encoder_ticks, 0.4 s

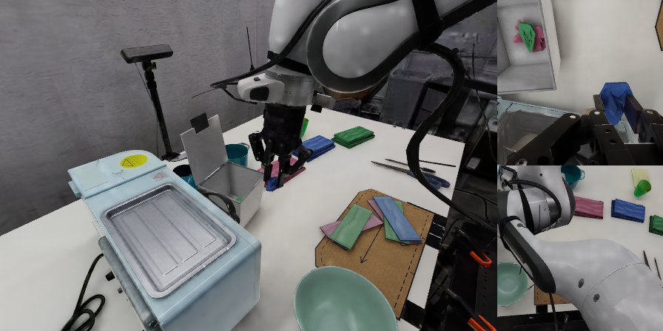R joints 18 14 2 -110 4 128 -78, 583 225 214, 4 8 -100, -100 -9 -4, 28. Camera 347 580 523, 55 -63 -55, -76 -65 0
2253,2207,2071,795,2099,3508,1164,28

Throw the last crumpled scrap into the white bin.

2221,2439,2051,1040,2049,3568,1074,0
